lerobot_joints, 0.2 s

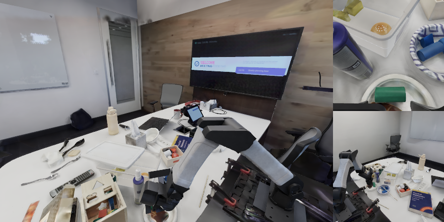R joints 42 141 75 -3 43 66, 386 232 50, 65 -33 -68, -51 -86 -6, 74. Camera 87 534 648, 62 -71 -34, -75 -66 3
{"j1.pos": 42.2, "j2.pos": 140.8, "j3.pos": 74.9, "j4.pos": -3.5, "j5.pos": 43.2, "j6.pos": 66.2, "grip.pos": 100}

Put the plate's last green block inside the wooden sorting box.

{"j1.pos": 40.5, "j2.pos": 142.7, "j3.pos": 77.5, "j4.pos": -0.4, "j5.pos": 42.4, "j6.pos": 63.5, "grip.pos": 100}
